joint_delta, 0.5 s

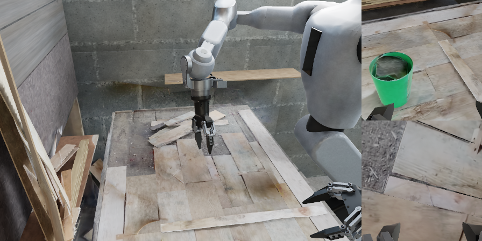R joints 28 67 -74 89 -20 42 -51, 444 56 66, -7 31 -95, -36 88 31, 71. L joints 138 -58 -94 -125 -51 21 34, 276 450 155, 79 -21 -58, -24 -97 3, 90. Camera 581 867 639, -6 -87 -49, -100 6 1

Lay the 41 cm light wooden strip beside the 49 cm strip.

R774560093483309548914512
